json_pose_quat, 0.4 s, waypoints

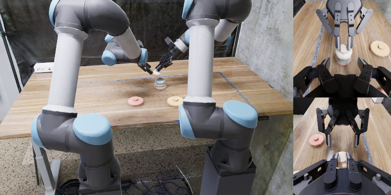R 633 -88 131, 0 71 -71, 100 0 0, 19. L 633 -35 123, 0 -71 -71, -100 0 0, 69. Camera -651 167 713, 85 -12 -51, -15 -99 -1
{"right": {"position": [0.633, -0.088, 0.131], "rotation": [0.272, -0.654, -0.653, -0.270], "gripper": 0.019}, "left": {"position": [0.633, -0.035, 0.123], "rotation": [0.271, 0.653, -0.654, 0.269], "gripper": 0.069}}

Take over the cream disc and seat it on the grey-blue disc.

{"right": {"gripper": 0.000}, "left": {"position": [0.633, -0.071, 0.110]}}
